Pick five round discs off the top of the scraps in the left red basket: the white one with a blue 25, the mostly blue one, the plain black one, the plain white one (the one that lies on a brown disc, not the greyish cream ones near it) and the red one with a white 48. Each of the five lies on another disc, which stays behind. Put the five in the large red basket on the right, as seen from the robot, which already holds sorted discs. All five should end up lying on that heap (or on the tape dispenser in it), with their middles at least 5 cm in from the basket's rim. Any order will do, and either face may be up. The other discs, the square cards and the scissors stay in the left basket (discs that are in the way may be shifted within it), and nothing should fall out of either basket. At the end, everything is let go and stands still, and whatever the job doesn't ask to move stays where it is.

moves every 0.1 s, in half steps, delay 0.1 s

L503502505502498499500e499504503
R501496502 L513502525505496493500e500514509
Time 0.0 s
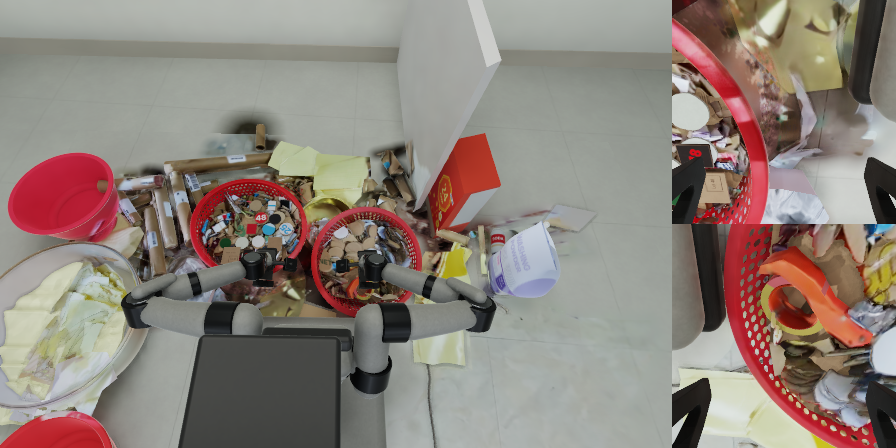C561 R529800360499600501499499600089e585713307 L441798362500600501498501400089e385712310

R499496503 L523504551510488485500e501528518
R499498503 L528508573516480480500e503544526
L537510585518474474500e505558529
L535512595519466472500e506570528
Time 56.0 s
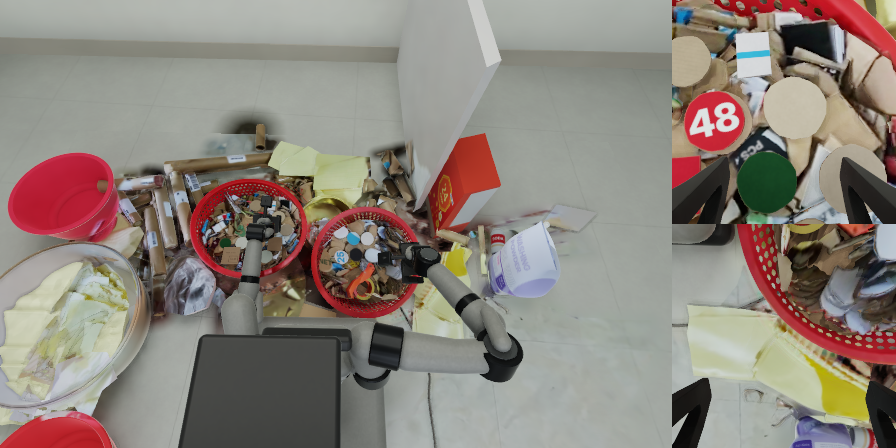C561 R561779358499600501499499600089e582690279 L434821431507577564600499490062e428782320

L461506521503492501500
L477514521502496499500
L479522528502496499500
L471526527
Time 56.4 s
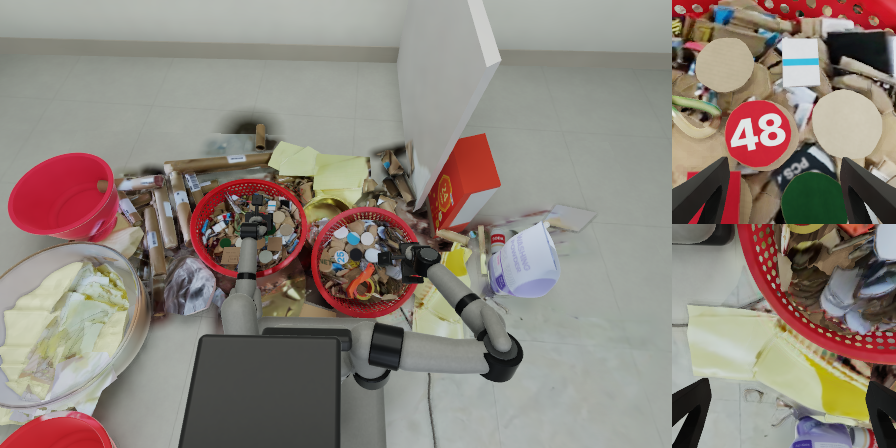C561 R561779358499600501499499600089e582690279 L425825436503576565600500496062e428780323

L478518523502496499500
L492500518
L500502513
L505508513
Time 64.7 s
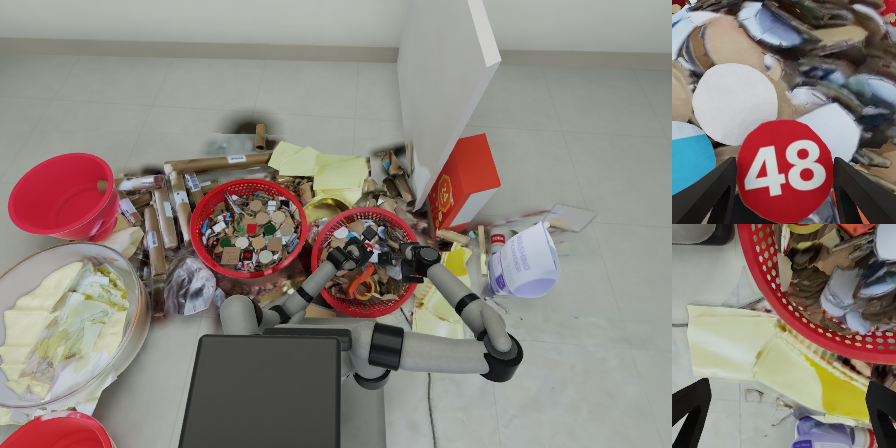C561 R561779358499600501499499600089e582690279 L533818396547575546570500429053e453784318

L511518492
L510514493
L510512493
L510512493
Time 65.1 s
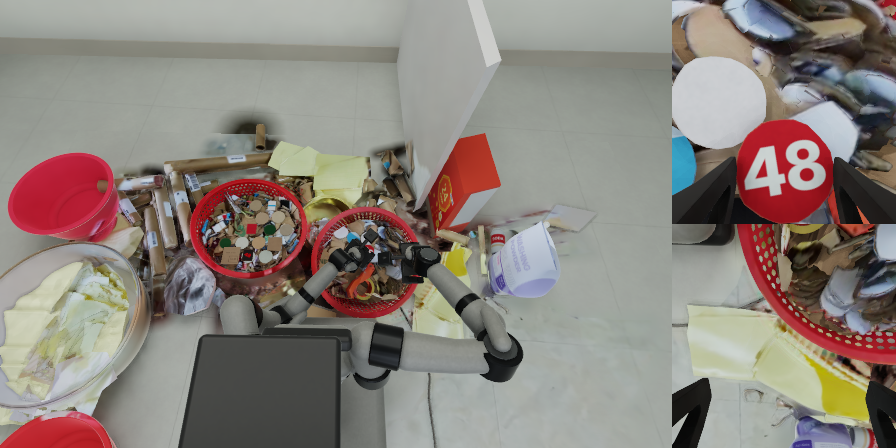C561 R561779358499600501499499600089e582690279 L534821396548575546570499428053e454784317

L509516491
L506518490e511506487
L503518489496500502518e509506488
L501516486496500502518
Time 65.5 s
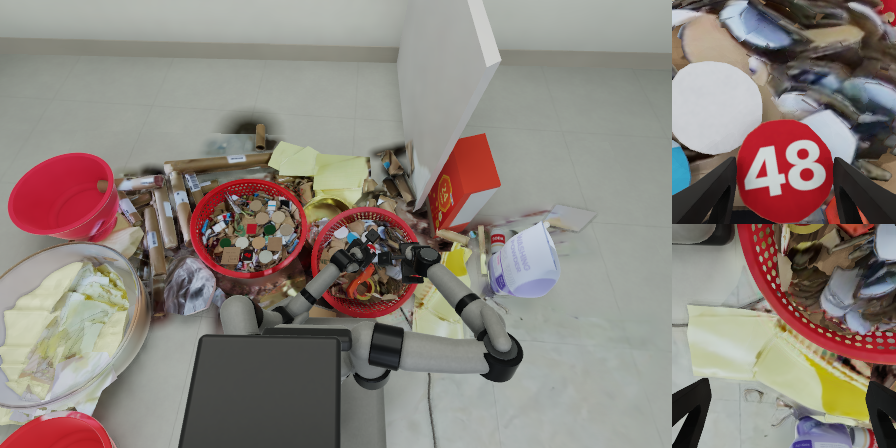C561 R561779358499600501499499600089e582690279 L536821396548574547570500429055e456784317

L501512488496500502513
L499508494
L498508492
L498508492
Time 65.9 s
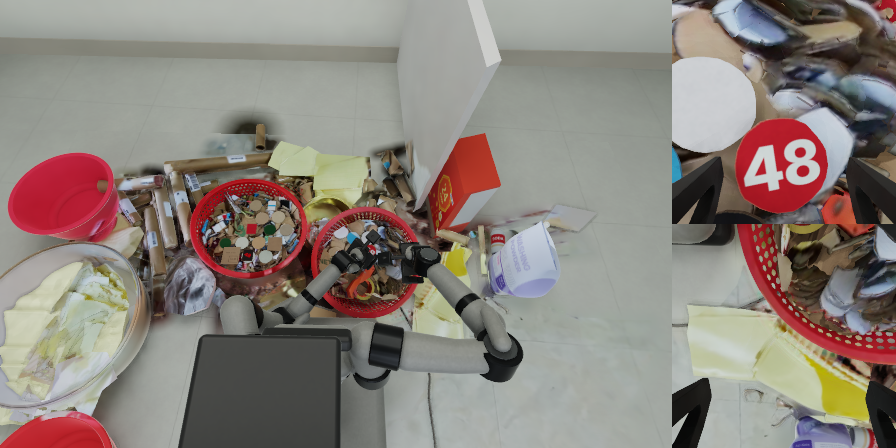C561 R561779358499600501499499600089e582690279 L536822396548575547570500428069e456785316

L501506493
L499506494
L498504496
L499498503
L500496504
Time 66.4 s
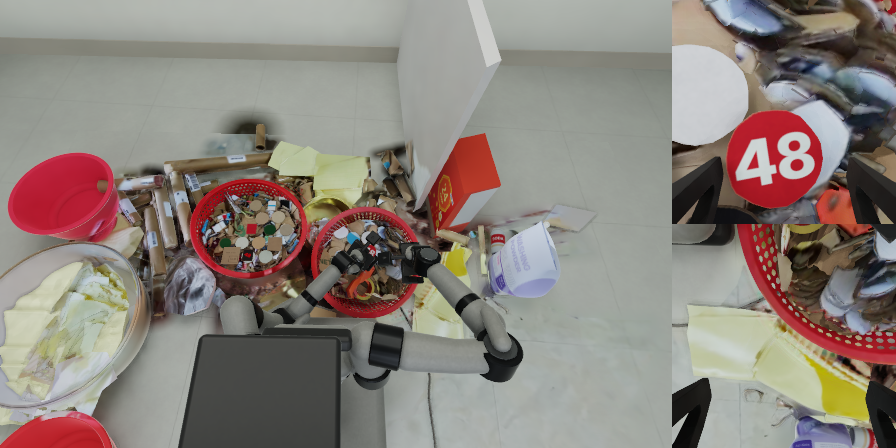C561 R561779358499600501499499600089e582690279 L536824395547576545570499429069e456785316

L499498503
hold
L497476499
L495454498
L487422500
L479404502
L471402502
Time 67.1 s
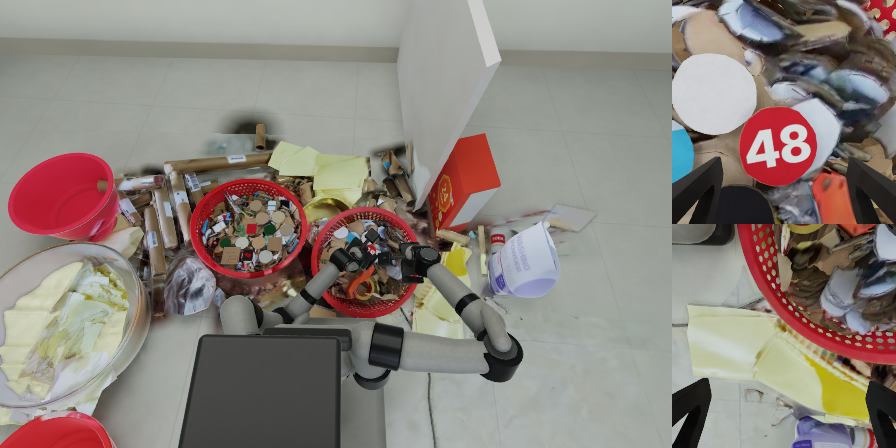C561 R561779358499600501499499600089e582690279 L534815393547576544570499429069e456785316

L465412498
L465428498
L468438499
L482466501
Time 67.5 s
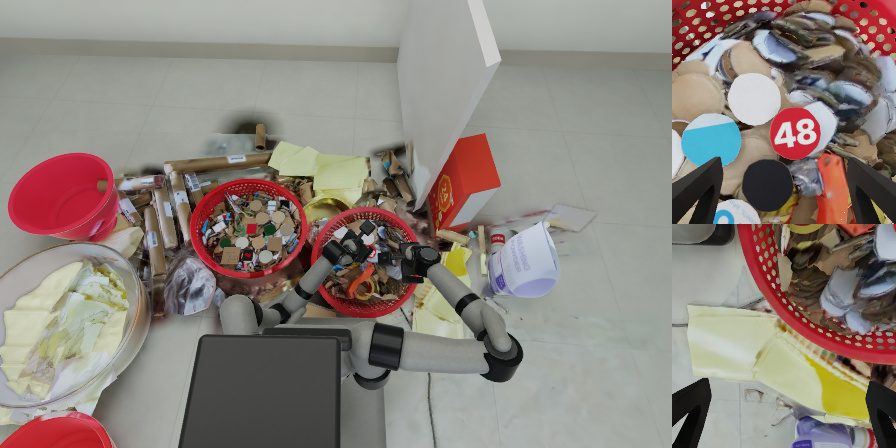C561 R561779358499600501499499600089e582690279 L527798393546576545570500429069e454783319

L496486502
hold
hold
hold
hold
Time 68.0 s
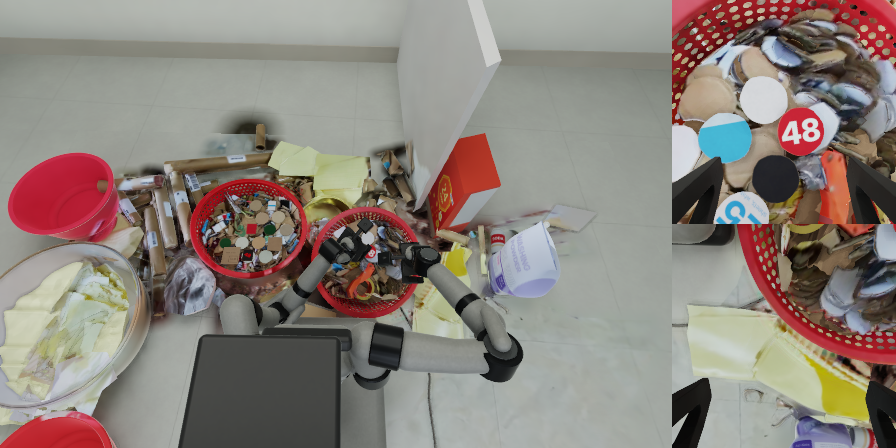C561 R561779358499600501499499600089e582690279 L526795393547575546570500429069e453783320

hold
hold
hold
hold
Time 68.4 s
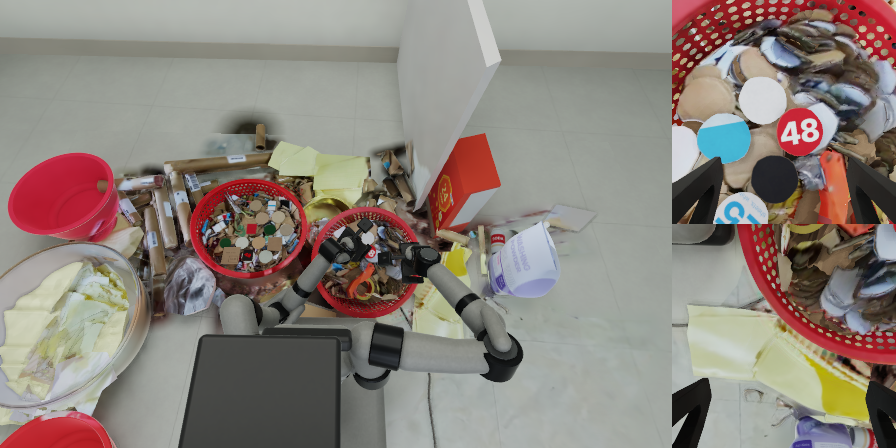C561 R561779358499600501499499600089e582690279 L526795393547575546570500429069e453783320

hold
hold
hold
hold
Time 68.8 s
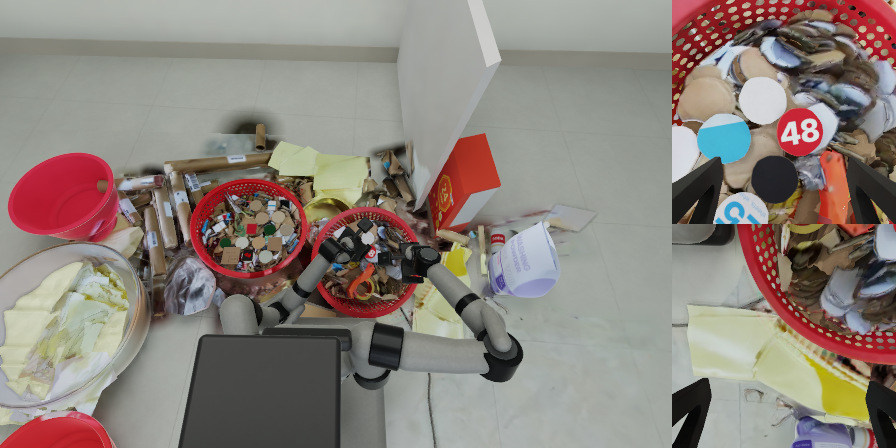C561 R561779358499600501499499600089e582690279 L526795393547575546570500429069e453783320

done
